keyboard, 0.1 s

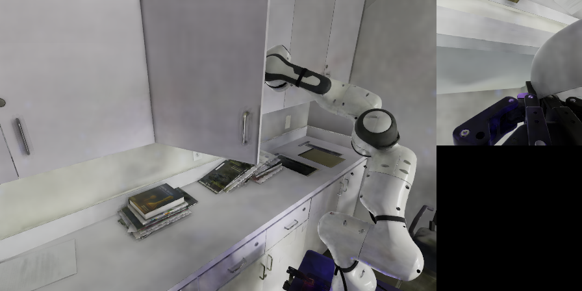R -6 225 1101, -80 58 15, -31 -19 -93, 5. Camera 859, 0 38 92, 100 0 0

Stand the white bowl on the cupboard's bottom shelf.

> a6 f1 w12 e3 x4
